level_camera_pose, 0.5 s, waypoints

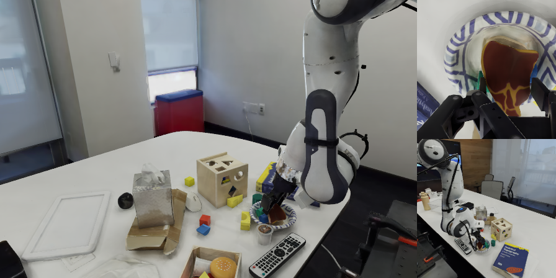R 192 538 764, -18 93 32, -78 6 -62, 55. Camera 599, -1 36 93, 100 2 0
R548634441482593532422506438055

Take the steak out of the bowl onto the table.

R544620437484595527408495462016
